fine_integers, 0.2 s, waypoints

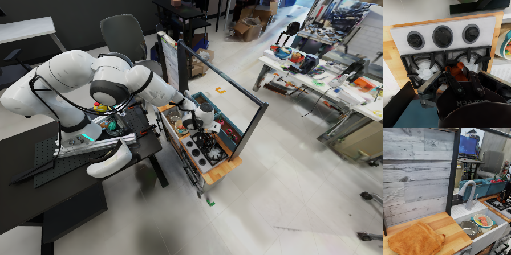R 630 -315 157, 4 0 -100, 4 100 0, 45. Camera 311 -704 995, 29 52 -81, 87 -49 -1
63012,-31499,15697,678,31005,-12,4472

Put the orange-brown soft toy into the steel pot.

63125,-31562,15615,674,30925,-21,465
